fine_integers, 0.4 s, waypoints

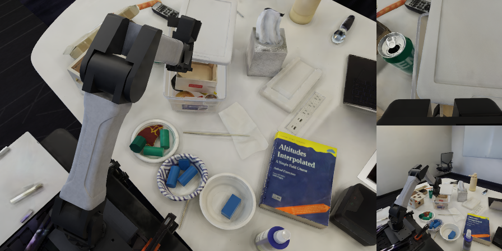R 506 197 103, 47 46 -75, 59 -80 -12, 3. Camera 77 -204 836, 35 29 -89, 65 -76 1
50637,19721,10303,-25588,-7802,-8925,266

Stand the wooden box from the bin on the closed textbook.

50746,19081,13008,-27521,-9505,-6835,0
